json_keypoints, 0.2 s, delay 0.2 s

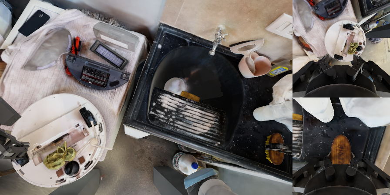R 257 -627 225, 0 1 -100, -25 -97 -1, 62. L 333 305 435, -1 1 -100, -67 -74 0, 85. Camera 311 17 935, 23 -12 -97, -3 -99 12
{"right": {"points": [257.0, -627.8, 344.7, 267.5, -587.6, 224.9, 247.3, -666.8, 224.4]}, "left": {"points": [333.8, 304.5, 555.3, 297.8, 266.5, 435.2, 368.4, 344.1, 435.4]}}

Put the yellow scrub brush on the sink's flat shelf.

{"right": {"points": [247.9, -649.3, 329.8, 253.7, -628.7, 209.9, 243.0, -668.8, 209.7]}, "left": {"points": [333.8, 304.5, 555.2, 297.8, 266.5, 435.2, 368.4, 344.1, 435.3]}}
